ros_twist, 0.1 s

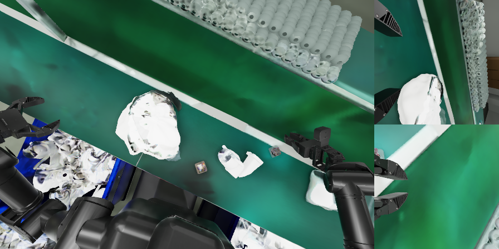R 513 -447 66, 41 29 -87, 58 -82 0, 25. L 263 533 215, 70 -43 -57, -52 -86 2, 94. Camera 277 92 880, 15 -5 -99, 33 -94 9

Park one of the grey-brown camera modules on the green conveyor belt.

right_twist: {linear: {x: -0.239, y: -0.023, z: 0.023}, angular: {x: -0.01, y: 0.01, z: 0.19}}
right_gripper: {position: 0.052}
left_twist: {linear: {x: 0.000, y: 0.000, z: 0.000}, angular: {x: 0.00, y: 0.00, z: 0.00}}
left_gripper: {position: 0.094}
